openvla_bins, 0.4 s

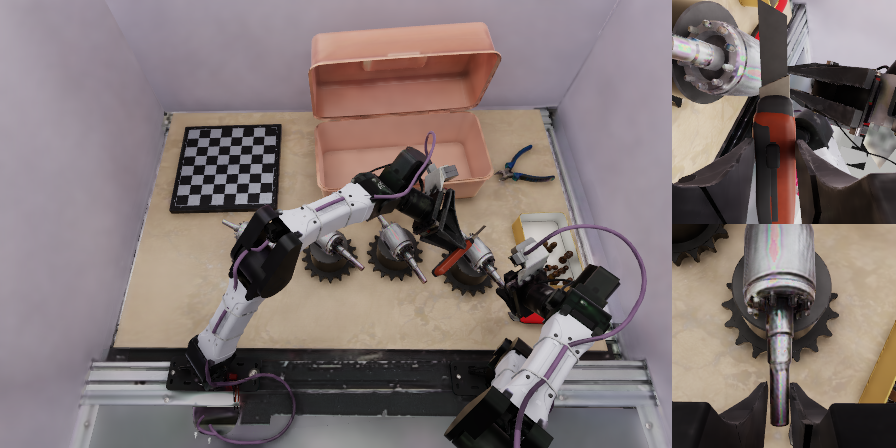R 358 135 913, -35 -31 88, 87 -46 18, 16. L 252 40 898, 87 43 24, 37 -25 -89, 31. Camera 977, -3 -47 -88

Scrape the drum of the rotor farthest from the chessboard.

128 128 128 128 128 128 0 129 133 140 124 124 130 0
